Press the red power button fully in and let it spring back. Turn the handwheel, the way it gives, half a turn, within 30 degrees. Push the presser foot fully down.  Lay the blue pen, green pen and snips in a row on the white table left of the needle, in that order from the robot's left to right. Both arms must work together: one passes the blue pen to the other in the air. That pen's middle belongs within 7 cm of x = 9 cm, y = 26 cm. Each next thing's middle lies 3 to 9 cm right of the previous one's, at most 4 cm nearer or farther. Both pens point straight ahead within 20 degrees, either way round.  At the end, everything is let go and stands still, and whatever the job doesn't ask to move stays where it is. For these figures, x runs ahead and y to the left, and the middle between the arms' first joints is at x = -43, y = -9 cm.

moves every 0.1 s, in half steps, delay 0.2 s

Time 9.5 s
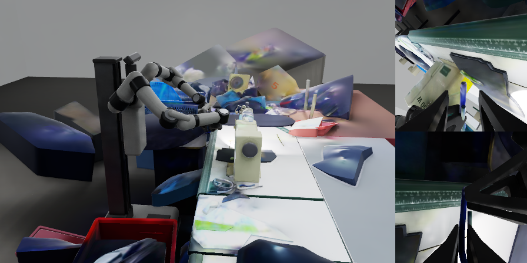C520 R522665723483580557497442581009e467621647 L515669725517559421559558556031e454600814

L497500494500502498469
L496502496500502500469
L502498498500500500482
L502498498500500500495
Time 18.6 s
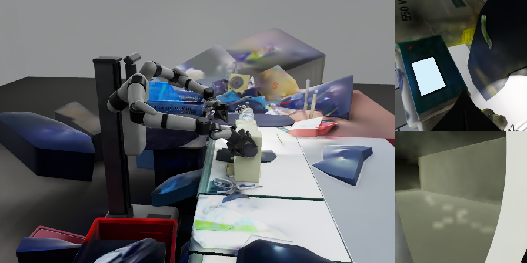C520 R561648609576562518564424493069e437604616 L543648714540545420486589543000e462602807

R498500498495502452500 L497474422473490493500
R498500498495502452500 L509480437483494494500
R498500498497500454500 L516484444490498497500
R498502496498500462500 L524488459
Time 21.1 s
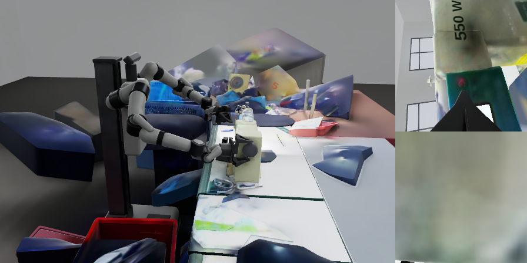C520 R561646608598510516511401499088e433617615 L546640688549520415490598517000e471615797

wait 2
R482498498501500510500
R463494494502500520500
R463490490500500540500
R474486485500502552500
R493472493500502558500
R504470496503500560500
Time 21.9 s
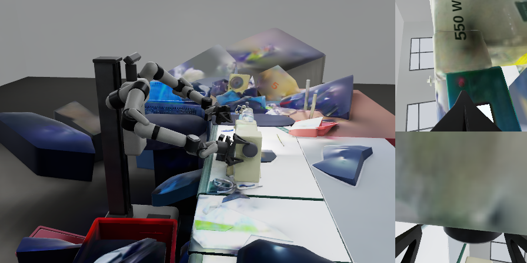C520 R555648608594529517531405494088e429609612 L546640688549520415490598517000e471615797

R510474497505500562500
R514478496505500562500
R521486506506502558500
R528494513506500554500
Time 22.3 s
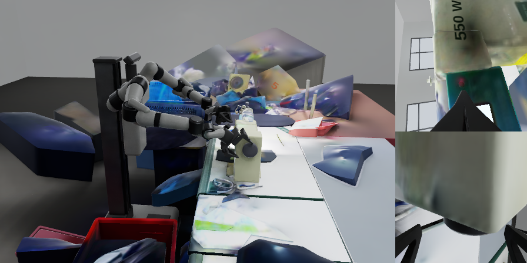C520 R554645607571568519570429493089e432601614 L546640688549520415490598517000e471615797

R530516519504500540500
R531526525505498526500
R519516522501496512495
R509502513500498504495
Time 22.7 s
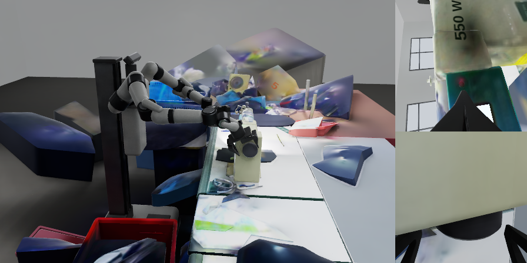C520 R558647606545587521589456488089e447603621 L546640688549520415490598517000e471615797

R502490502498498500494
R502490500498500500494
R500494498498500500494
R500496498498500500494
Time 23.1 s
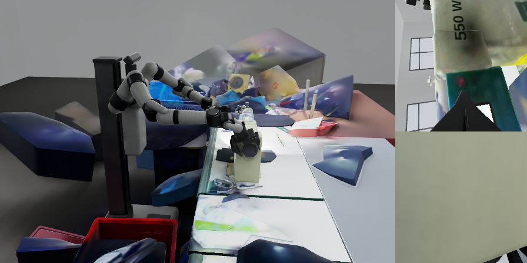C520 R560649609542588523591459489081e452604624 L546640688549520415490598517000e471615797

R500496498498500500494
R500496500498500500494
R500498500498500500494
R500502500500500500494
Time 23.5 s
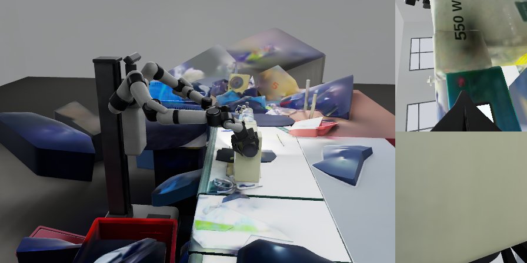C520 R560648609542588522591459489072e452604624 L546640688549520415490598517000e471615797

R500502500500500500494
R498502500500500500495
R498502500500500500495
R500502500500500500507
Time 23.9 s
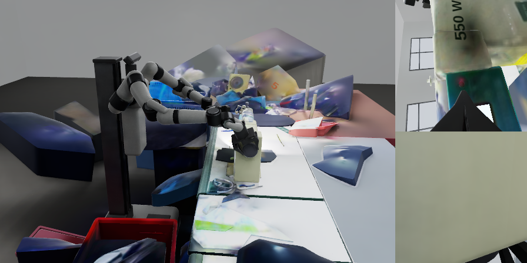C520 R560648609542588522591459490069e452603624 L546640688549520415490598517000e471615797

hold
hold
hold
hold
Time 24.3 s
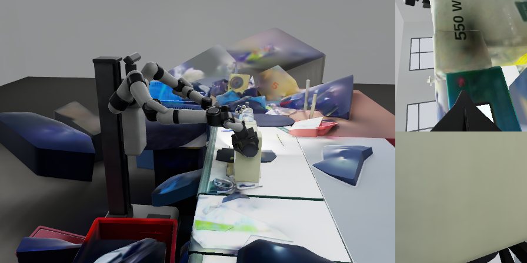C520 R560648609542588522591459490069e451604624 L546640688549520415490598517000e471615797

hold
R500498500499500490500
R500498500498500478500
R500498498496500464500
R500498498495500456500
R500498498495500452500 L503502490
R498500496495500452500 L506504481
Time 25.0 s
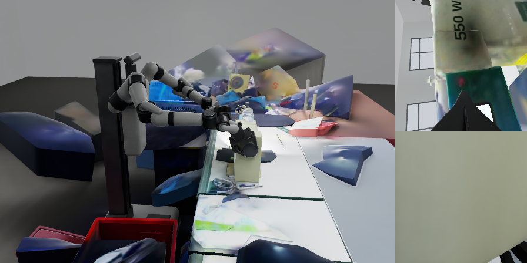C520 R560648609558579520582443491069e444605619 L546640688549520415490598517000e471615797

R498500498495500452500 L507506473
R500498498495500452500 L502504468
R498500496495500452500 L505504473
R498500498497500452500 L508504481
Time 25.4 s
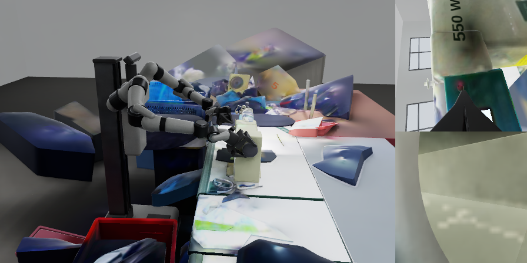C520 R561648609579559517561421493069e436607615 L547641686549521415490598518000e472616795

R498500498497500454500 L509504489
R496500498495500454500 L509502493
R496502498498500462500 L503502494
R496502500499498470500 L499502494
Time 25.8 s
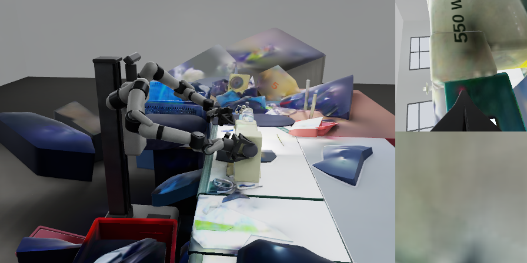C520 R561647609595526515527404497069e433614614 L549641683550520416490598518000e473617792

R498502502500498486500 L495502492
R498502502e496520502 L495502492
R496502502e494514501 L495502492
R496504496 L497502494
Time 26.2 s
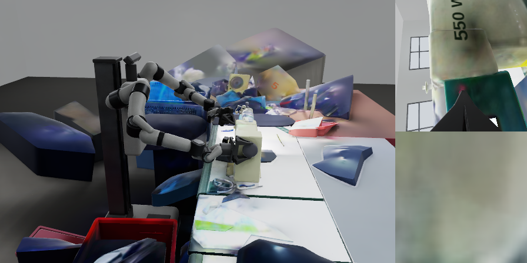C520 R561646609598510515511401499069e433620615 L550641683550520416490598518000e474617792

R498504496 L498502496
R498504496
R496504498
R496504500
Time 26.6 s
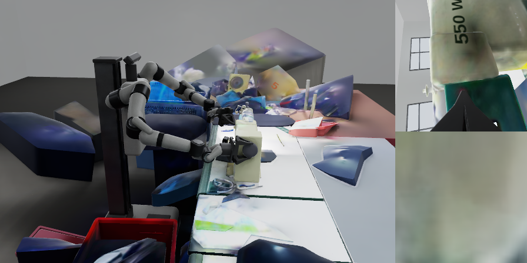C520 R561646609598511515511401499069e433621615 L549641682549520415490598518000e474618791

R498504498
R498506496 L502500498
R496504496 L503500494
R496502500 L505502493
R498504498 L504500496
R498506496 L504498500
R496504496 L504498502
R498504500 L506498501
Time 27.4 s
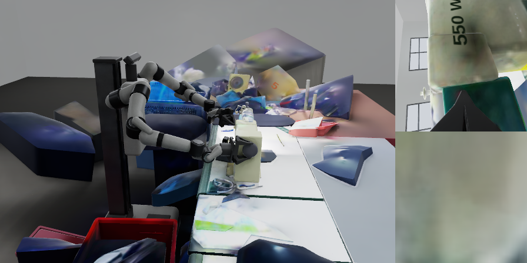C520 R561646609598510515511401499069e433621615 L550642681549520415490598518000e474618790

R498504498 L504498500
R498504498 L504496500
R498504498 L504498500
R496504498 L504498500
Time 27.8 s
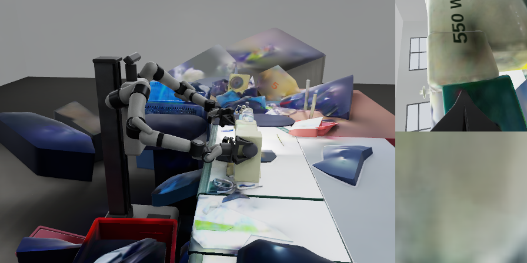C520 R561646609598510515511401499069e433621615 L551642682549520415490598518000e474618790

R498504498 L504496500
R498504496 L504496500
R496504498 L506496499
R498504500 L506498499
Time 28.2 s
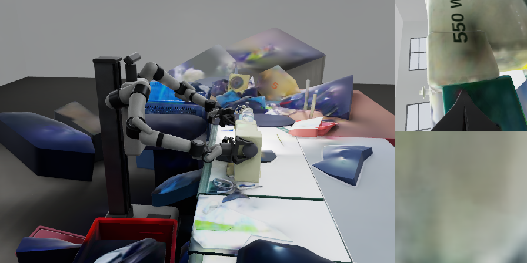C520 R561646609598510515511401499069e433621615 L551642681549521415490598518000e474619790

R498504496 L504498500
R498504498 L504496500
R498504500 L506498499
R498504498 L506496499
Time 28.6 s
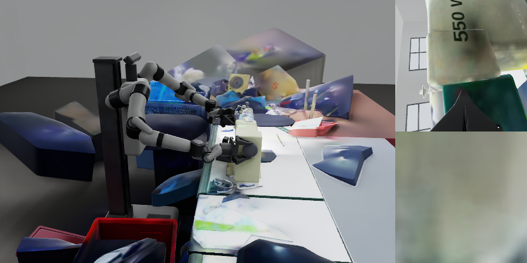C520 R561646609598510515511401499069e433621615 L552642681549520415490598518000e475619790

R496504498 L500500500
R498502500
R498504498 L500498502
R496504496 L500498502
R498504498500500500521 L491500507
R498504496500500500521 L483500512
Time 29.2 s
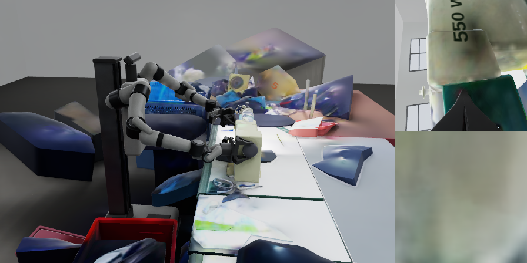C520 R561646609598510515511401499069e433621615 L552642681549520415490598518000e475619790

R498502498500500500514 L468504516
Re494518501 L464508518
R481494496501500510500e475494489 L452520519508500501540
R462498500502498522500 L444526522514498500540
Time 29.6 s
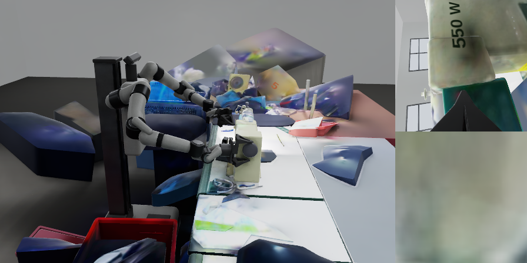C520 R561646608598510515510401498088e432620615 L547642682549521415490598518000e473618792

R463494494502500540500 L468536516530496499534
R475488479502504552500 L497540506544496497514
R493476491502502558500 L516532498550494495500
R506466495503500560500 L517528490548496497500
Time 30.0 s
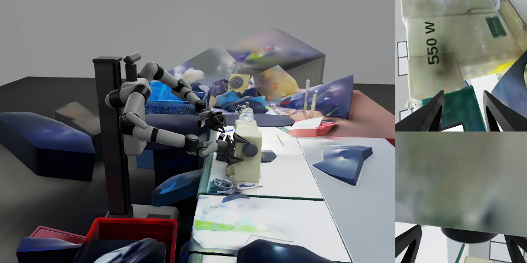C520 R555647608594530517531405495088e427614612 L538651685549535420488594533042e470615796

R512470497505500560500 L513534487548496499500
R516476496507502560500 L517534490548492497500
R523488506508502557500 L515532488546492495500
R530490513508500551500 L513532487546490495500
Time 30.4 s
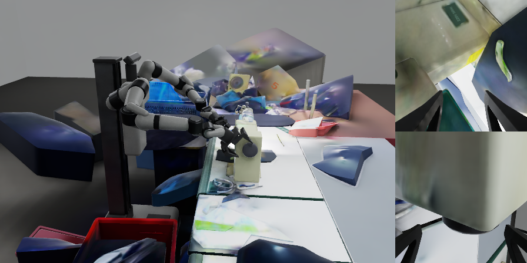C520 R554645606571568518570429493088e431605613 L541659684553560440487576564044e475610790

R532508519506500538500 L515534488546488495500
R535518524507498523500 L512532485546486495500
R523512524503496510495 L514530484544486493500
R510500515502498502495 L512530483542486493500
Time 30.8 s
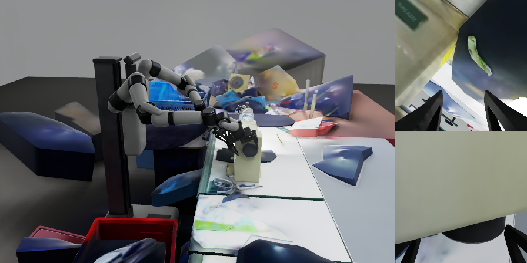C520 R557647606545587520589457489088e446606620 L544669683558575468481550584044e480607778

R502490504500500500494 L510526483536486494500
R502494498500502500494 L506522483530488495500
R502492498500500500494 L504512485522494496500
R502492498500500500494 L505508491514496498500
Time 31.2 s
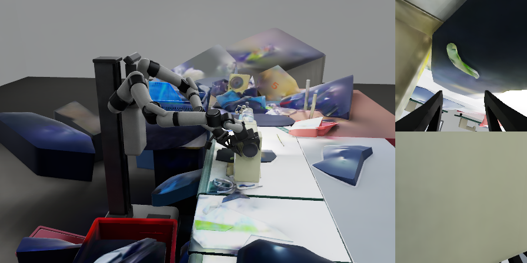C520 R559649609542588522591459490081e451607624 L546676682562578497473525593044e483607764

R502492498500500500494 L504500496506498499500
R500498500500500500494
R500502500499500490494
R500502500498500478494
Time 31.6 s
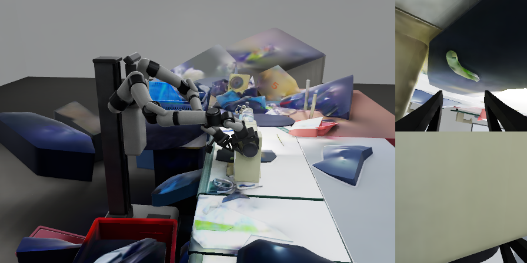C520 R560648609542588522591459490072e451606623 L547678681563578506470518594044e483608757

R502502500498502462494
R502502496497502454495
R499502494497502452495
R500502496497502452507
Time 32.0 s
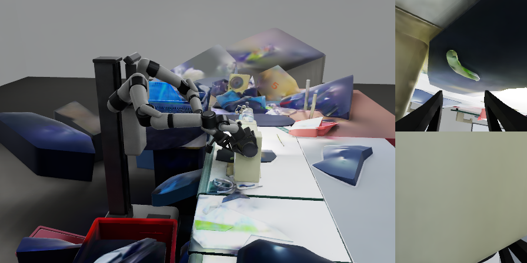C520 R560648609557579520582443492068e443609619 L547678681563577506470518594044e483608757

R499500494497502452500
R500500496497502452500
R500500496495502452500
R500500496495500452500
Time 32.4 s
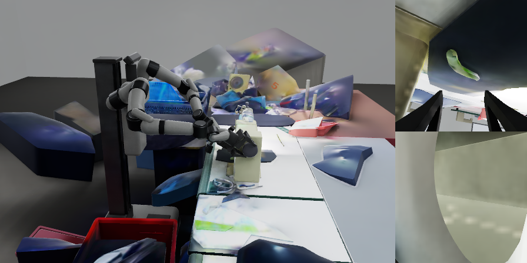C520 R560647609581556517558419494068e434612614 L547678681563577506470518594044e483608757

R500500496495500452500
R500500498497500452500
R498502500498500462500
R498502500499500472500
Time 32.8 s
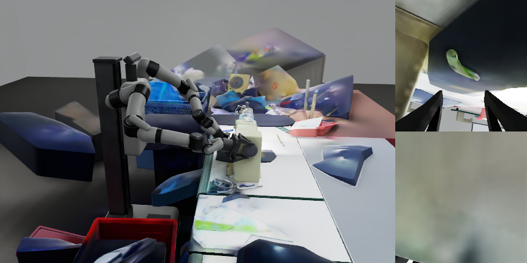C520 R561647609595526516527404497068e430619614 L547678681563577506470518594044e483608757

R500500500500500486500
hold
hold
hold
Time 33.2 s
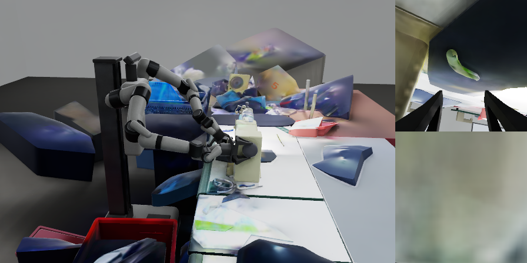C520 R561646609598510515511401499068e431625615 L547678681563577506470518594044e483608757

R500500500500500500521
R500502500500500500521
R498502500500500500514
hold
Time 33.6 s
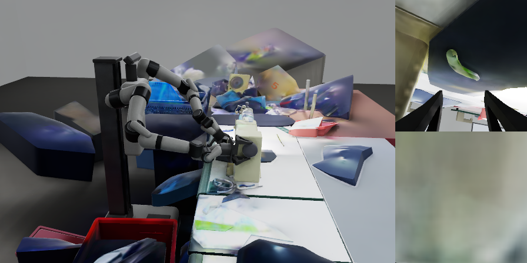C520 R561646609598510515510401499081e431625616 L547678681563577506470518594044e483608757

hold
hold
hold
R481498492
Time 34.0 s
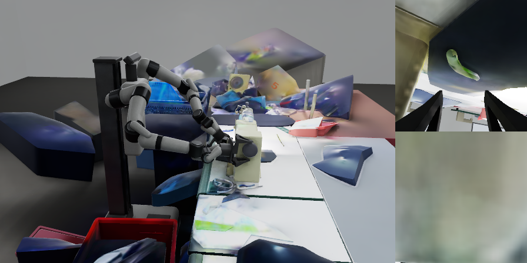C520 R561647609598510515511401499088e430625615 L547678681563577506470517594044e483608757

R460496486
R438496463
R428496446500502502500
R439514442516514518460e449452477
R457530456534524532460e462446482
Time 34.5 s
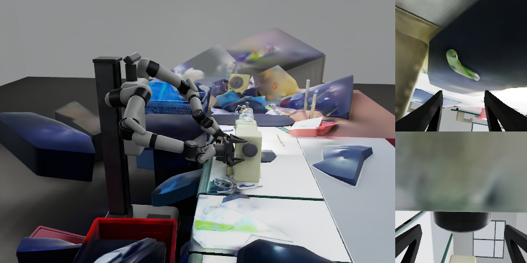C520 R552645604598509515509400497088e425620612 L547678681563577506470517594044e483608757

R475544479541528540460
R482554482541528542465
R490542485542528538481 L506508501
R496532486542528538494 L512516501
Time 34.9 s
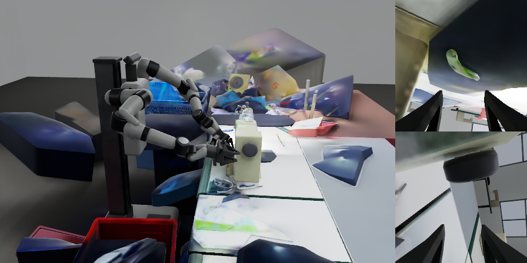C520 R544650596596527503526408470032e418610609 L547678681563577506470517594044e483608757

R499526488540528536500 L518522502500498498500
R497526490542530536500 L518526500
R496532496544528535500 L514522496
R498532496546528535500 L510516497
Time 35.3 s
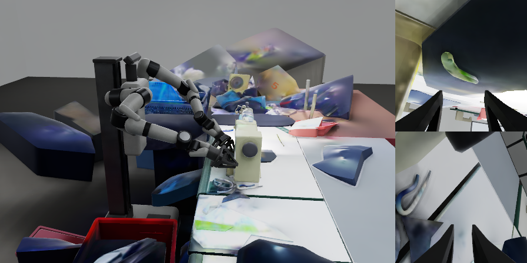C520 R543658592586551495538431439019e420607609 L549681682564577508469516594044e483609756

R497532488544530535500 L510512497
R499530492546530535500 L510512497
R511538507549528529500 L512512497
R524544517553528520500 L510512497
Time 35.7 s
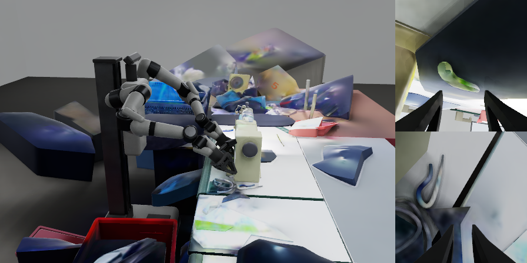C520 R541666589568573498536464414019e425611611 L551684682564577508469516594044e483611754

R540554538551522506500 L508510497
R551556547546518495500 L504508496
R547544545535512492500 L504508496
R536532536527510493500 L504508496
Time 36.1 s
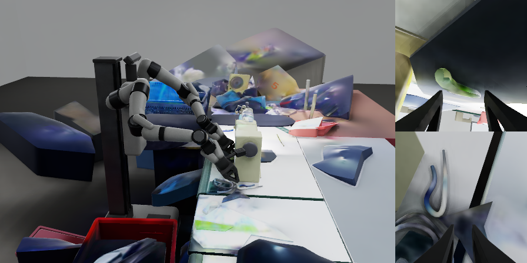C520 R545676591561578512520499402019e436619616 L553686682564577508469516594044e483613753

R526506521515504492500 L504506498
R513494509506500495500
R506490503
R504490500
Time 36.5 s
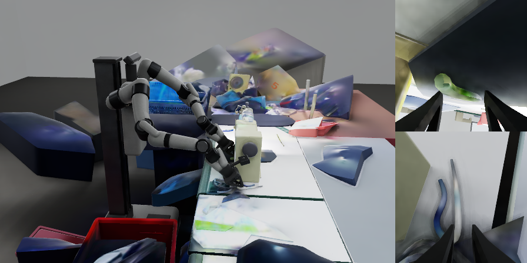C520 R550683597564574520514514402019e442625621 L553687682564577507469516594044e483613753

R504490500
R504492500
R502494500
hold
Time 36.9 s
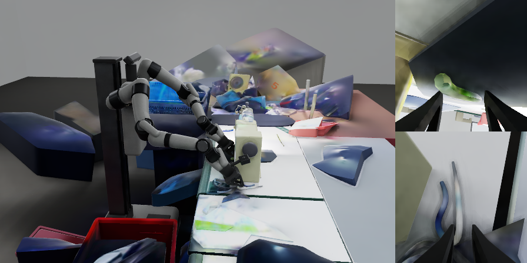C520 R551683597565573520515514402019e443625621 L553687682564577507469517594044e483614753

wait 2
L498498500
hold
R509506507 L500498498500500502494
R515514512500498500500 L502498498500498500494
R520518514500496500500 L502498496500498500488
R518520514 L502500496500500500493
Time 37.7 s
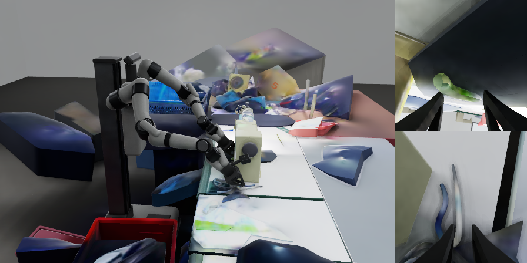C520 R552682597565573521515514402019e443625622 L553687681564577507470517594039e483614753

R513520513 L502500498500500500467
R511518511498496502500 L502498500500500500471
R509516509 L494484499500500500480
R509514505 L486472498500500500480
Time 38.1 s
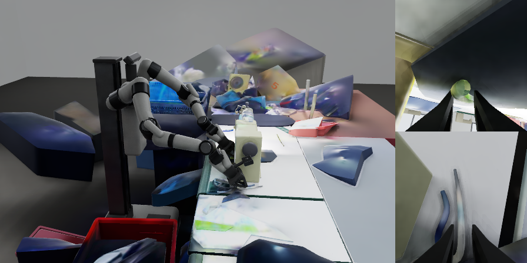C520 R555685598566572522516515402019e447626624 L554687681563577507469517594021e483614752

R509512507 L468456502500498500480
R505514506 L459446513
R500512504 L460454517
R500512502 L470460517
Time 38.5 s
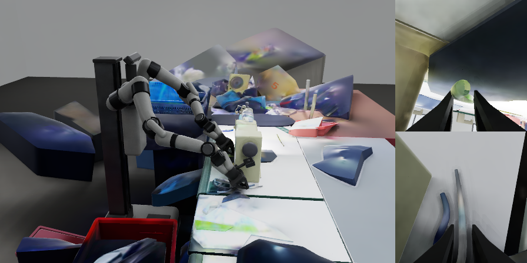C520 R557688600565573522517514403019e450625627 L548682679563577505470518594021e483611754

R500508500 L486478518
R498506500 L498492514
R498504500 L503498512
R498504500 L503500512
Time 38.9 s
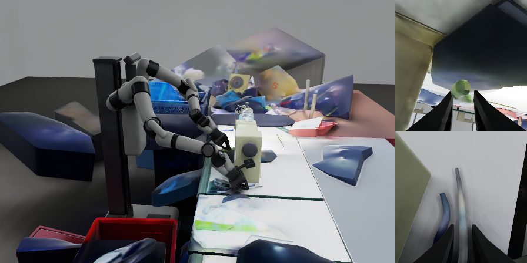C520 R557689600565573522517514403019e451626627 L542676679563577505471518594021e483607758

R498504500 L503498510
R498504500 L501498510
R498504500 L503498508
L503500506
hold
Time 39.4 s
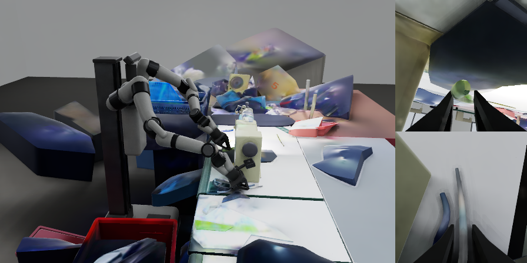C520 R557689600565573522518514403019e451626627 L543676680563577506469518594021e483607758

hold
R500500498500500500480 L496498521502504500490
R500500500500500500480 L492496541502508500490
R500500502502502500491 L490496578500514502490
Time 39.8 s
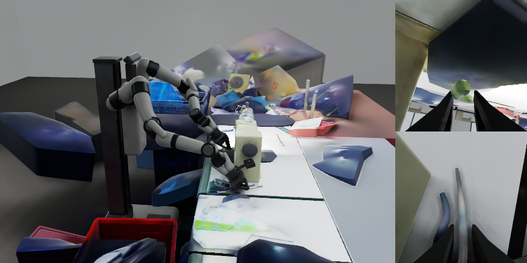C520 R557689600565573522518514403014e451626627 L543676681563577507469517594021e483606760

R500500502502500500492 L489494602500518502490
R500500500500500500492 L494494631504518502490
L499494639504520502490
L507492640502520502490
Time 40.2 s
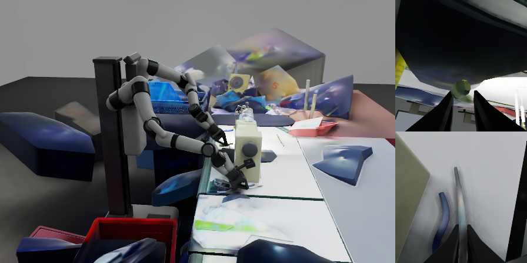C520 R557689600565573522517514403008e451626627 L540675697563578501479516597021e480601775

L511494640502520502490
R498486498 L515496637502522500490
R496474496 L515496635502522500490
R489466495 L517500635504522502490e448460542
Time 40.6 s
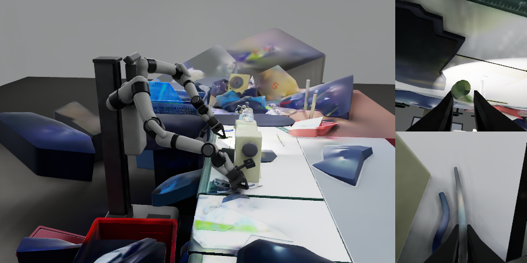C520 R557689600565573522518514403008e451626627 L541675724560579493494513599021e470591794

R483468490 L520500641504522502490e455466531
R468466487 L519502639504522500490
R458462485 L517506635504522500490
R455462479 L511518621504520502490
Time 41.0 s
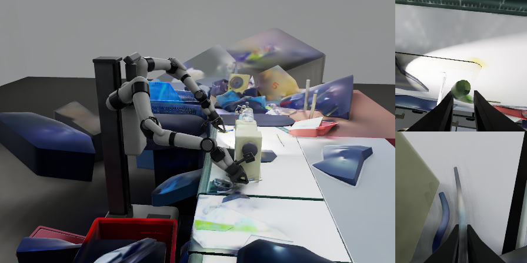C520 R556681600565572523518515403008e447624624 L543675749557580484511512599021e460584802

R459468476 L510524610504518502490
R476484487 L506542570502512504490
R489498493 L507554542500508504490
R496504498 L505552509498506502490
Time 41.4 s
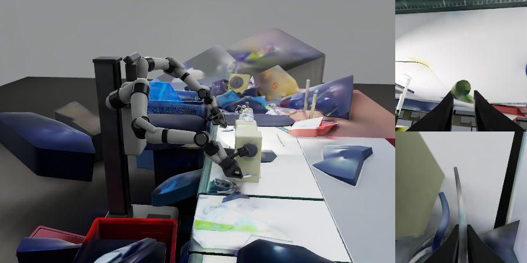C520 R549674598565573522518514403008e439622618 L547678773556580479524508597021e457584805

R496504500 L505548487
L502534484
L502524486
L501512492
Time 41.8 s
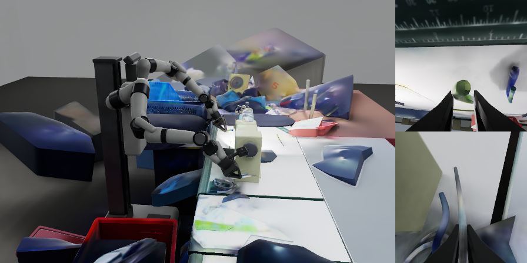C520 R548674597565573522518514403008e438621617 L547687778554581479525508596021e460590805

L501504492
L503502490
L503502490
L503502490
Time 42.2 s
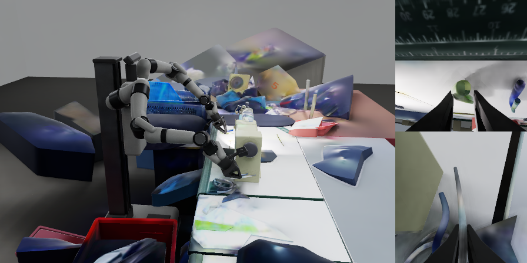C520 R548674597565573522518514403008e438622617 L548689778554581479525508596021e461591804

L501502490
L501500492
L500500496
hold
hold
